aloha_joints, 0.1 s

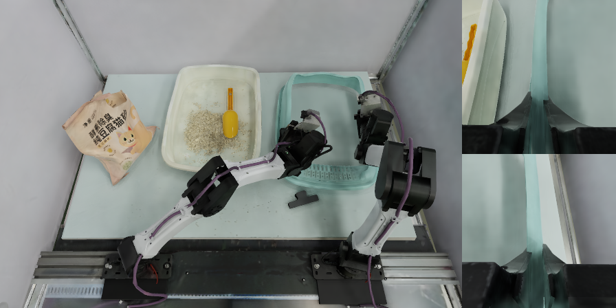R joints -15 104 47 36 3 -23, 463 -445 84, 89 -28 -36, -13 -91 39, 9. L joints -60 153 125 -3 -60 -4, 440 -153 74, 97 7 -25, -3 -93 -38, 10. Camera -174 5 949, 51 3 -86, 1 -100 -3
[-1.042, 2.662, 2.175, -0.047, -1.049, -0.071, 0.12, -0.256, 1.820, 0.824, 0.623, 0.047, -0.404, 0.11]

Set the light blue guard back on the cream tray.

[-1.035, 2.523, 2.179, -0.146, -1.065, -0.049, 0.00, -0.216, 1.657, 0.915, 0.415, 0.056, -0.373, 0.00]
